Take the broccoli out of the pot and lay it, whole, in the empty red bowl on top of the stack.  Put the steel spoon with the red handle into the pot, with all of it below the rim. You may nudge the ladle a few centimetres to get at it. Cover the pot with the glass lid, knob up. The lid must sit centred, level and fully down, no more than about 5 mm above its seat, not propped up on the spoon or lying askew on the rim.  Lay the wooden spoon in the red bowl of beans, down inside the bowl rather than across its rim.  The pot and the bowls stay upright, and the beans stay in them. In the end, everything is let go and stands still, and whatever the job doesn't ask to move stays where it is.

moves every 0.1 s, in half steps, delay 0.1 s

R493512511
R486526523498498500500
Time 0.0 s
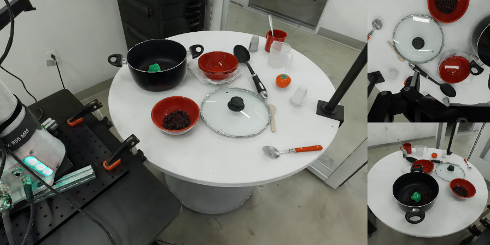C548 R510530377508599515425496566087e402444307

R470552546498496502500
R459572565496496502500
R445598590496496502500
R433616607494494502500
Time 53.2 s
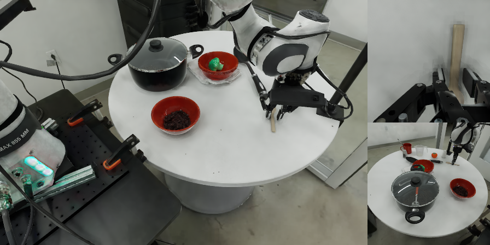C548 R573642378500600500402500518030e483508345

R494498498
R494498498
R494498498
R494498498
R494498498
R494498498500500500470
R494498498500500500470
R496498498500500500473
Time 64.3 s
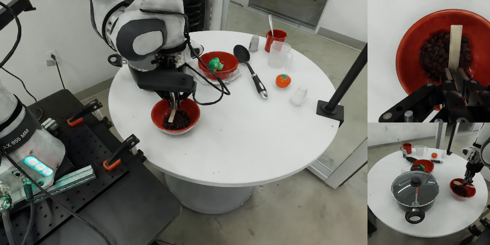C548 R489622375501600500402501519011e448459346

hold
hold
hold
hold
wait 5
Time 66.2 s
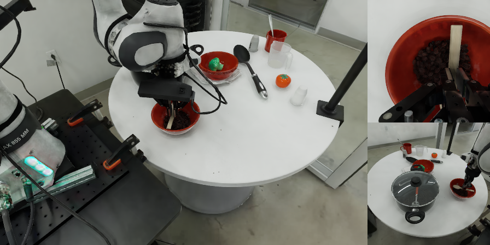C548 R487630373498600498402499519011e453464350

R511524507
R510518507
R510514507
R510512507
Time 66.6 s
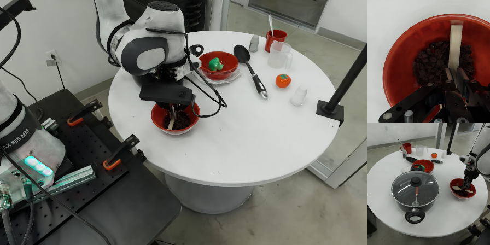C548 R487632374498600498402499519011e455466351

R510510507
R508508507
R508508507
R506508504
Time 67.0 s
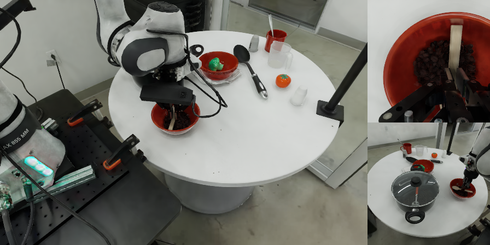C548 R488633374499600499402500519011e455467352

R504506502
R502504500
hold
hold
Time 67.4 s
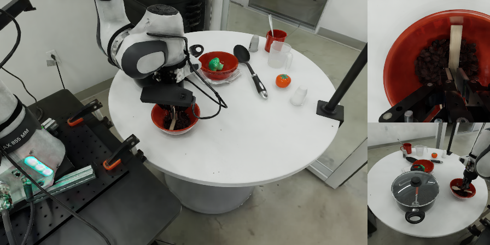C548 R488634374500600499402501519011e456468352

hold
R500494500500500500540
R500490500500500502540
R500476500500500502540
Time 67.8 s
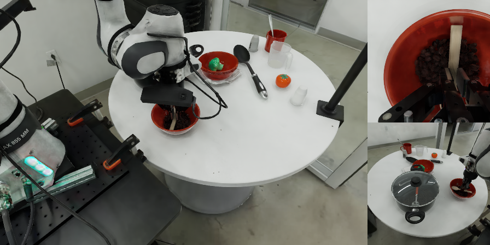C548 R489634374501600499402501519017e456468352

R498460500500500502540
R504430502500500502540
R506404504500500502540
R527398520500500504537
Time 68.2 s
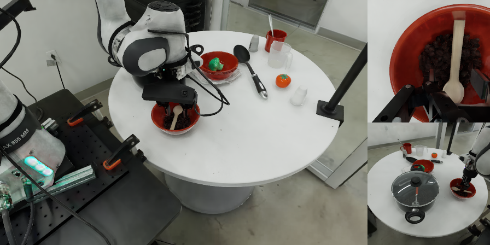C548 R491630376502600500402502519060e454465351

R546400534500500504528
R563414545500500504519
R576428554498500506509
R567448547498500506500
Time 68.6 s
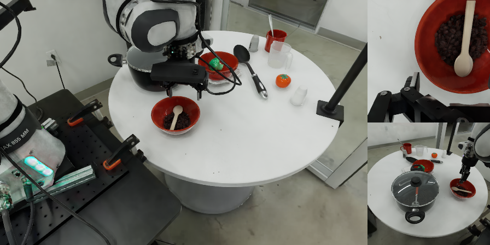C548 R500617383503600501402503519088e448460347

R555462538498500506500
R530478524498500506500
R513488513497500508500
R502496504497500508500
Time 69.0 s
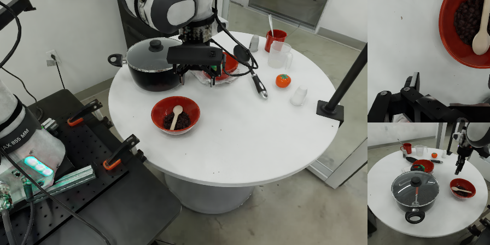C548 R508613388503600500402503519088e448459346

R496500502499500508500
R494502500500500506500
R492502497500500506500
R492500497500500506500
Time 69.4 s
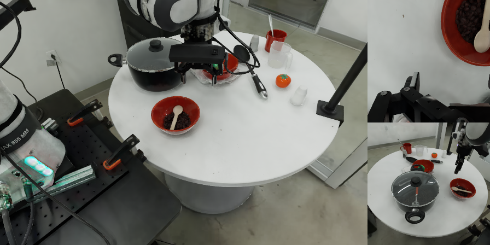C548 R509612388503600500402503519088e448459346

R492500499500500506500
R494500500
R496498500
hold
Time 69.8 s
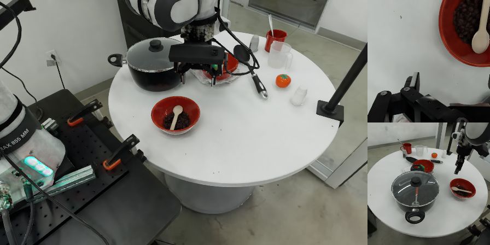C548 R508612388501600500402501519088e449459346

hold
hold
hold
hold
